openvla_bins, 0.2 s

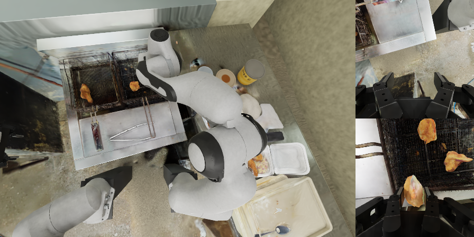R -122 -230 862, -17 23 96, -11 -97 21, 33. L -587 102 546, -15 23 96, 1 97 -23, 66. Camera 965, 15 -23 -96

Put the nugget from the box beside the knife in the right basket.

116 135 164 128 129 128 99 128 128 128 128 128 128 199
